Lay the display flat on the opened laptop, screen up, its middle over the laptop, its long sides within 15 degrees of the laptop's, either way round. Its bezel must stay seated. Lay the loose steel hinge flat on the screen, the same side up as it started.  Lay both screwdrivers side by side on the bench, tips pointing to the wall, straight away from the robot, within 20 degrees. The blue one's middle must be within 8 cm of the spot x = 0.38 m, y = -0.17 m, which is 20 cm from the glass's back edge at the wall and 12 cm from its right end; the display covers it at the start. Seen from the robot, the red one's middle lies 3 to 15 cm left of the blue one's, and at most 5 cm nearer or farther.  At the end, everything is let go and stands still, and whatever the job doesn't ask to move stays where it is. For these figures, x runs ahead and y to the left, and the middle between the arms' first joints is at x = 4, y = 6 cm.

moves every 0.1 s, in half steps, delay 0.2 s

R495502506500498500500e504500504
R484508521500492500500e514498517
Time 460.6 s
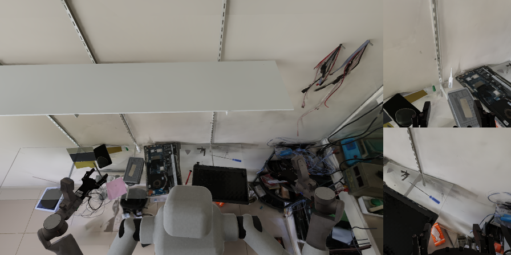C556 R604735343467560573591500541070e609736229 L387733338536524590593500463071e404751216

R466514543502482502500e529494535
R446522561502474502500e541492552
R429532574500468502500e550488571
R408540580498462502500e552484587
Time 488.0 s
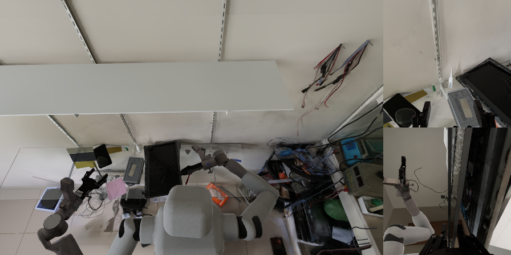C556 R479776350406509466509600502015e598761317 L387733338536524590593500463071e404751216

R498492504503510490521
R495492506504522482513
R498494500506522478518
R496494498506522478512
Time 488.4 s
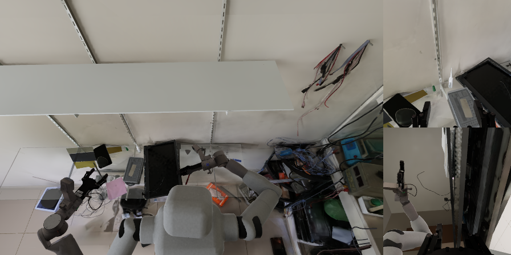C556 R478776350405513472513599502034e601757317 L387733338536524590593500463071e404751216

R496500498508524481506
R496506498508522481500
R498510498508522481500
R496508498510522481500
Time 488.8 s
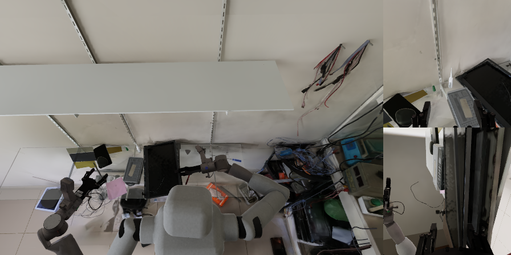C556 R477777351405529491529596505049e608752314 L387733338536524590593500463071e404751216

R498510496512522479500
R496510496512520479500e495520491
R496510496512520481500e488528495
R492508495512520483500
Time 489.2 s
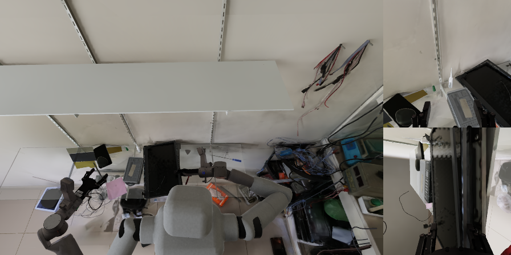C556 R477779352410542509542590506049e610750312 L387733338536524590593500463071e404751216

R505506492507510491500
R517502494
R526508502e514504475
R528506505e513506473
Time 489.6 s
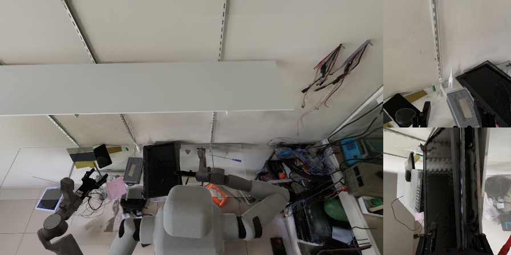C556 R477780352417550524553584508049e608754312 L387733338536524590593500463071e404751216

R530508503
R530508503
R528492503
R526476502
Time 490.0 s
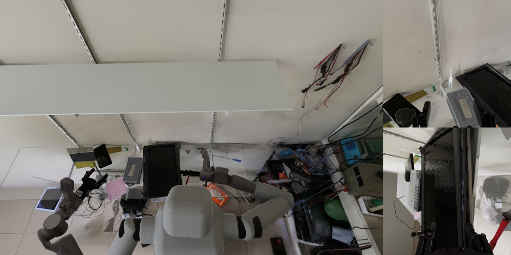C556 R483780353417550524553584509049e612753307 L387733338536524590593500463071e404751216

R522446504e507494495
R516426503e490520497
R506452503
R498486500
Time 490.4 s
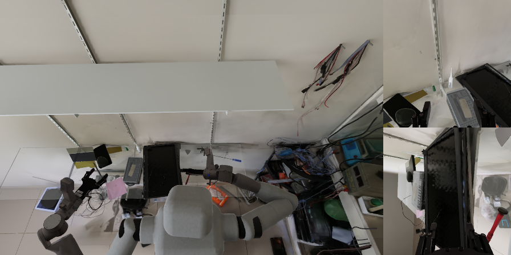C556 R487772353418551524554584508049e614751305 L387733338536524590593500463071e404751216

R500506498
R500504498
R500506498
R500506498
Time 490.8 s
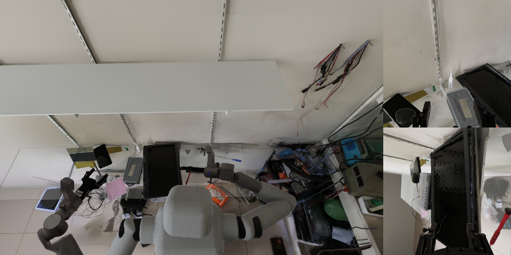C556 R488767354417550525553584508049e613753305 L387733338536524590593500463071e404751216

R500504500
hold
hold
hold
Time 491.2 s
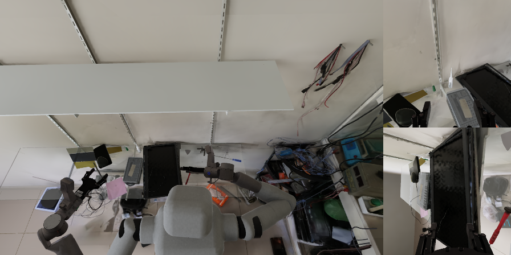C556 R488768353417551524554584508049e613753305 L387733338536524590593500463071e404751216

hold
R500504502e500498504
R499512506501500492500e495494514
R499522514503500484500e489488529
R496528522508500479500e484480543
R499538528513500471500e481470552
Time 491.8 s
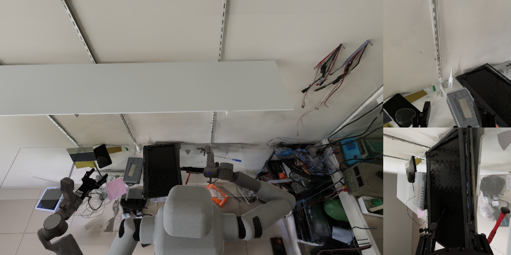C556 R488770354419554524557582508049e612752307 L387733338536524590593500463071e404751216

R505542535515502465500e478460560
R516542544518504461500e476448562
R529540555522504456500e474436562
R546534567527506452500e472426560
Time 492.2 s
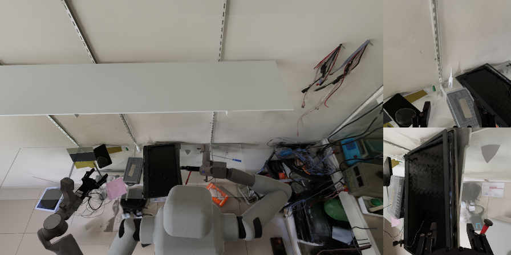C556 R489779360434568530574566512049e608746317 L387733338536524590593500463071e404751216

R559522576529510450500e473418552
R573510581531512451500e472414544
R579494582530512455500e475414532
R581484578528514458500e478420522
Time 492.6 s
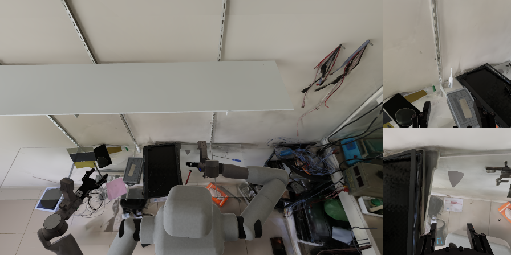C556 R500787374462580547593534516049e603732328 L387733338536524590593500463071e404751216

R574474569525514466500e481432514
R557474553520510474500e485448507
R537480534513506485500e492468503
R515490513507502495500e496486502
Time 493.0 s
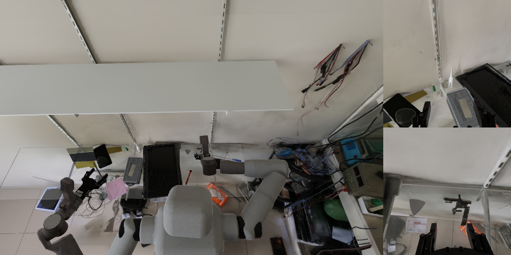C556 R515784388489577563599505510049e599718332 L387733338536524590593500463071e404751216

R504496504
hold
hold
hold
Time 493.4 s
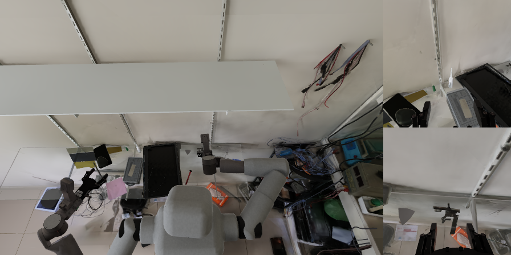C556 R518782391494574566600500509049e598714333 L387733338536524590593500463071e404751216

hold
R499510508
R497520514
R499528516
R499518508
R499518508e491490505
R497522514e487490507
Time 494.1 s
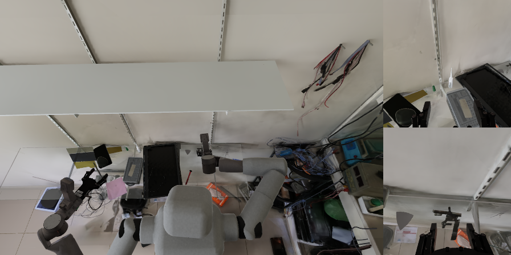C556 R518785393494574567600500509049e596715334 L387733338536524590593500463071e404751216

R498524518500498498500
R499524512
R500528502
R500528498
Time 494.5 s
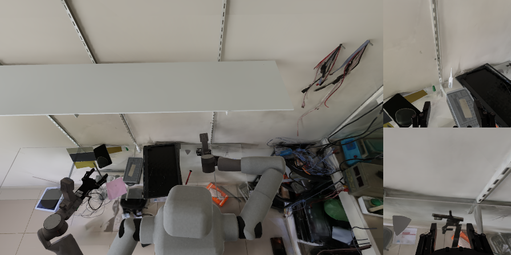C556 R517789396494574567600500510049e595715335 L387733338536524590593500463071e404751216

R500526498
R500520498
R500514498
R500506500498500502460e496492502
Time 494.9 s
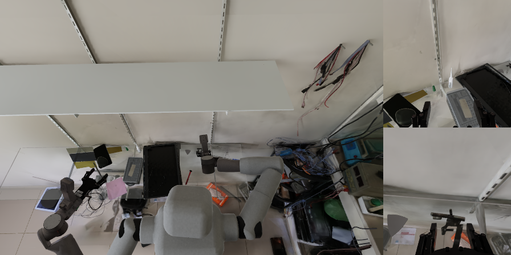C556 R517794396494574567600500510049e594716336 L387733338536524590593500463071e404751216

R500506498498500500460e496490502
R500506496498500500464
R500506496498500500464
R502506496498500500464
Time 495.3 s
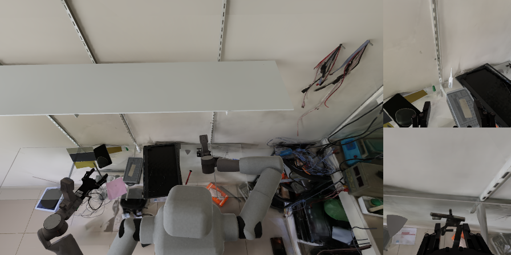C556 R517794397493574567600500510037e593716336 L387733338536524590593500463071e404751216

R502486496
R502466498
R501430494
R499404490
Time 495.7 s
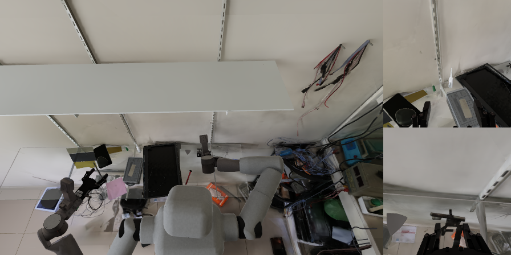C556 R517793396494575565600500510037e594714336 L387733338536524590593500463071e404751216

R497394486
R497394486
R496430496
R496468504506500503490
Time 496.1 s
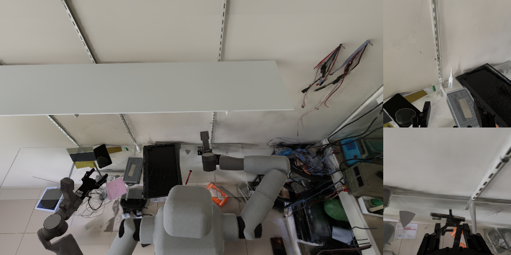C556 R518778392494576565600500509037e597708333 L387733338536524590593500463071e404751216

R500492502
R500492502
R500492502
R500492502
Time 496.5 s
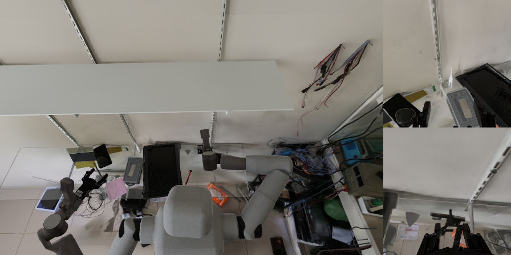C556 R518772391494575566600500510037e598706331 L387733338536524590593500463071e404751216

R500494502
R500496502
hold
hold
hold
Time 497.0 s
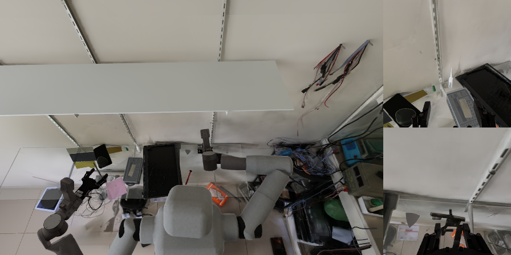C556 R518771392493575566600500510037e597706332 L387733338536524590593500463071e404751216

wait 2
R470502503502490498490e485504511
R393506508504464496490e450516538
R300520494502436496490e406538564
R245530460498422498490e375560571
R238538422494420499490e364574560
R280534405492434501490e376572539
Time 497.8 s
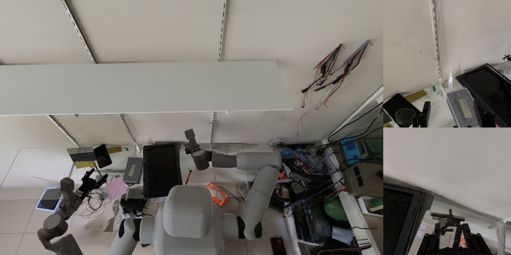C556 R497771393478572566594497534037e588709338 L387733338536524590593500463071e404751216

R360526425492460503490e416550518
R441512464494484501490e463524507
R487506493
R498504500
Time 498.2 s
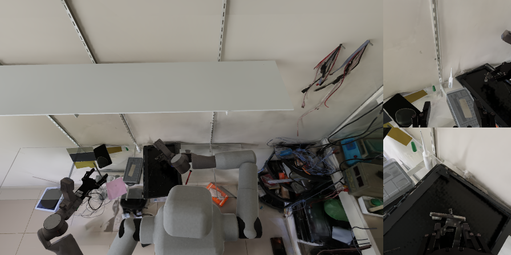C556 R453777377451574546568500573036e565721347 L387733338536524590593500463071e404751216

R498506496
R498504496
R498504496
R498504498
hold
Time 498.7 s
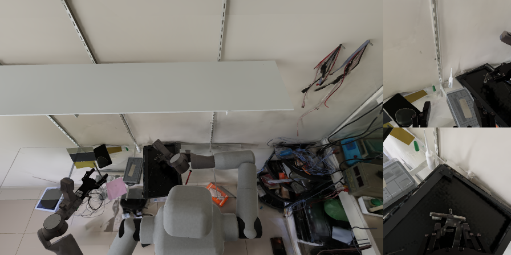C556 R452777377451574545568500573036e564722347 L387733338536524590593500463071e404751216

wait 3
R498512502
R498524504
R498530504
R498526502
R498524502
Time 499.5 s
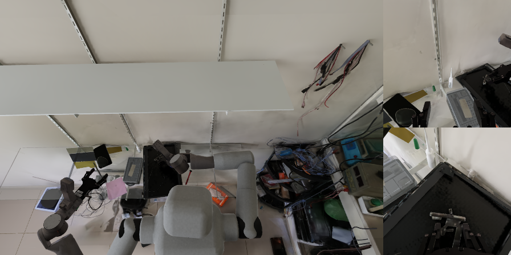C556 R452780377451575545568500574036e563723347 L387733338536524590593500463071e404751216

R498524502
R500516502500502500514
R500506500500500500513
R500500500500500500511
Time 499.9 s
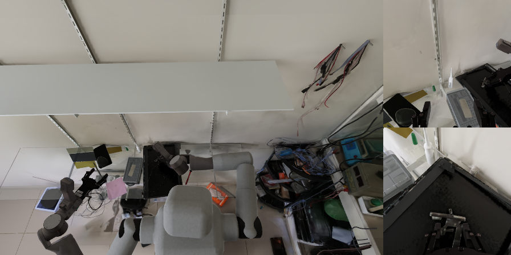C556 R451785378451575545568500573037e563725347 L387733338536524590593500463071e404751216

hold
hold
hold
hold
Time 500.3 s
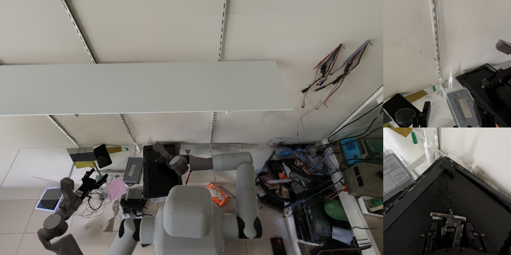C556 R451785378451575545568500573048e563726347 L387733338536524590593500463071e404751216

R506488497
R513478491
R513466491
R511462493
R511440491502500502483
R513420489502500502483
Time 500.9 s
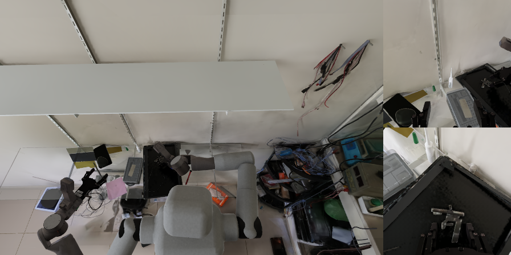C556 R453781376452575545568500573048e565724347 L387733338536524590593500463071e404751216

R508442497502500502489
R502474502
R502496500
R500496500
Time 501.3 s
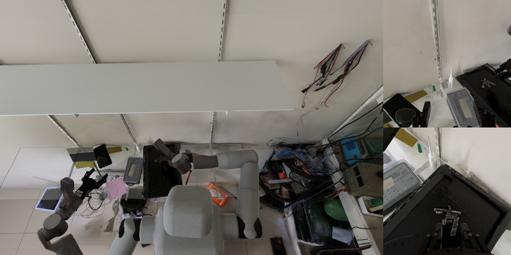C556 R455771374451575545568501573032e567719346 L387733338536524590593500463071e404751216

hold
hold
hold
hold
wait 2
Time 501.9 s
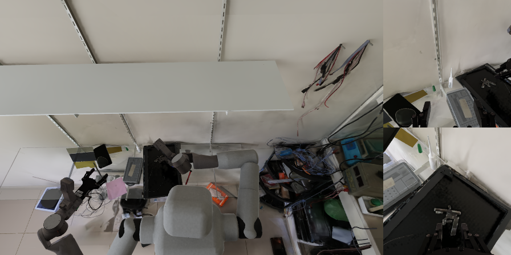C556 R455770374451575545568501573032e567719346 L387733338536524590593500463071e404751216

R502500504e502498500
R505496511504498500500e508496499
R508494521506496501500e514494497
R514494527508496503500e520490496
R519492538510494503500e529488493
R526490543512492501500e535486491
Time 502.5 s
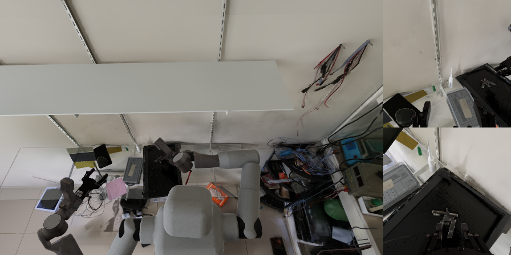C556 R456769376449573546566499575032e569718346 L387733338536524590593500463071e404751216

R534490547514492499500e539482488
R542490550514490497500e543480486
R550492549514488495500e548480480
R560492550514486495500e552478477
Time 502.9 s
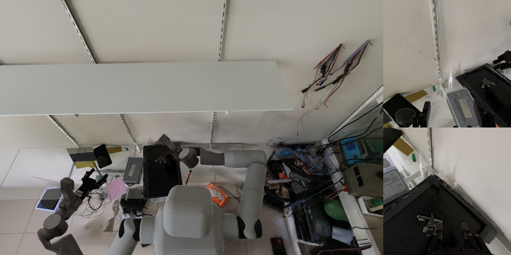C556 R460766385444568549561493579032e576715344 L387733338536524590593500463071e404751216

R570496547515486491500e555478473
R581502542513486487500e555480469
R587508534509486485500e555480467
R602514529508486481500e556482463
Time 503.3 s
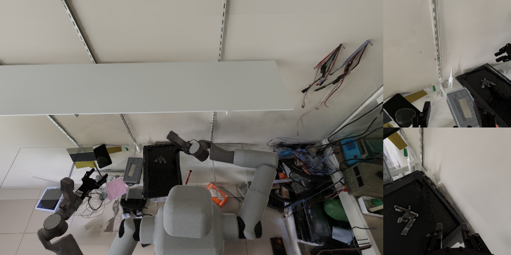C556 R472764393442565549550482584032e587711339 L387733338536524590593500463071e404751216

R612518524506488478500e556484459
R619522517502490476500e554486455
R626528510498490474500e552490455
R632530502494492473500e551492450
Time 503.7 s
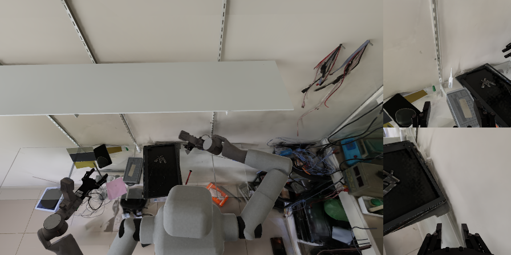C556 R492767398446570546537471588032e598707331 L387733338536524590593500463071e404751216

R639534497490496475500e549496450
R639534491490500475500e545498448
R640534483488502475500e541502450
R633532472484502476500e537504451
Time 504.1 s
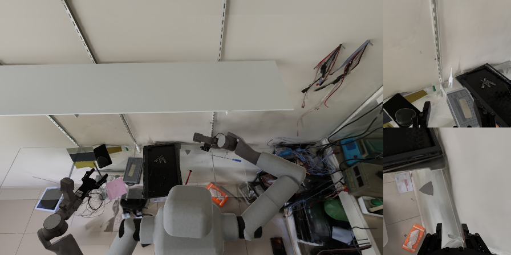C556 R519774397458582539525469592032e608706321 L387733338536524590593500463071e404751216

R628530468484504478500e532506453
R620528465484504480500e530508455
R608526460484506482500e526508458
R596522461485508485500e522510462
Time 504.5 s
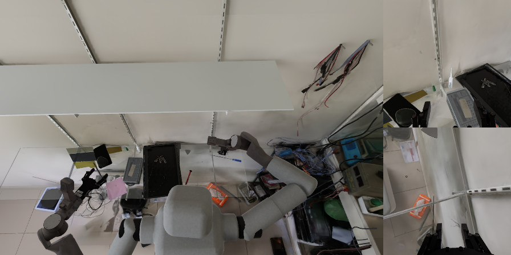C556 R546780391473592529520476595032e616707311 L387733338536524590593500463071e404751216

R582520461485506487500e519510468
R567516466487506489500e515508473
R555514473489506493500e510506477
R540510480492504495500e508506483
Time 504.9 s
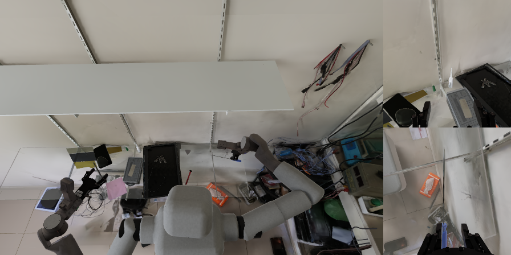C556 R564785383484597520522484596032e620709304 L387733338536524590593500463071e404751216

R525506488e505504488
R509504495e502502496
R502504496
hold
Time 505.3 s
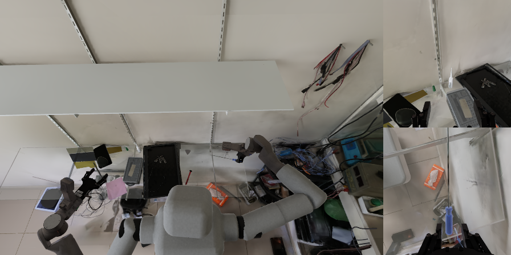C556 R571786379487598516524487596032e621710301 L387733338536524590593500463071e404751216

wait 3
R496514502
R492524503
R489528505498498500500
R493518505
R498518502
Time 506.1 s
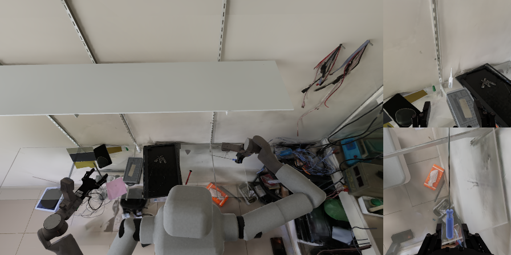C556 R570789380487598516524487596032e621710302 L387733338536524590593500463071e404751216

R498524502
R498518500
R500514498
R500512500
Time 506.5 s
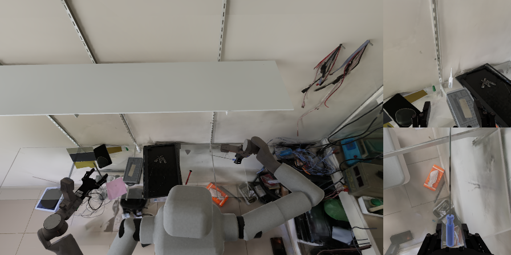C556 R569793380487598516523488596032e621711304 L387733338536524590593500463071e404751216

R500508500500500500469
R500504500500500500469
R500502500500500500482
R500502500498500500487
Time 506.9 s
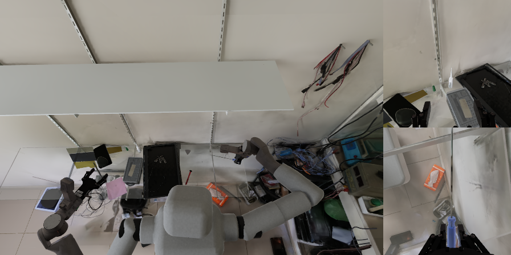C556 R569795380487598516523487596016e621711304 L387733338536524590593500463071e404751216

R500502500498500500487
R500502500500500500487
R500484500
R500468498
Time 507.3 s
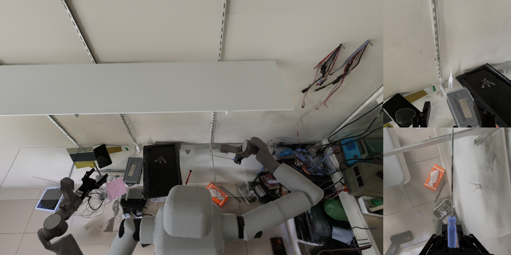C556 R569795380487598516523488597014e620711304 L387733338536524590593500463071e404751216

R502446502
R504436502
R501456506
R499480508
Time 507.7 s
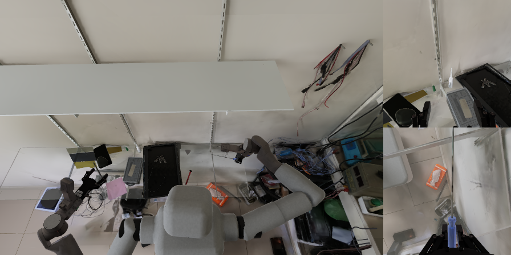C556 R570788379487598514523489597014e621710303 L387733338536524590593500463071e404751216

R500494502
R500494502
R500496502
R500496504
R500496502
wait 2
